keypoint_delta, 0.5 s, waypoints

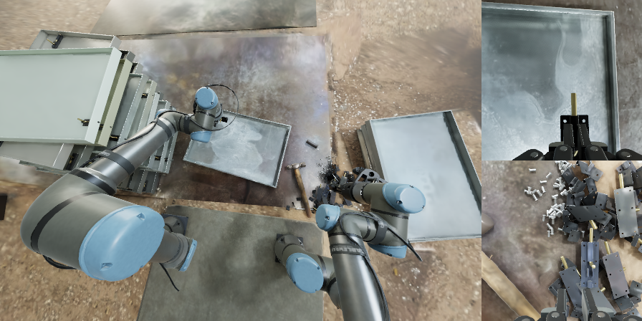R 411 698 3, 3 100 9, 86 2 -51, 17. L -175 704 411, -10 94 32, 31 -27 91, 8. Camera 836, -6 98 21, 100 6 0

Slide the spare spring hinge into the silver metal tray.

R528566484503501497495501502 L450565590439506443444491455
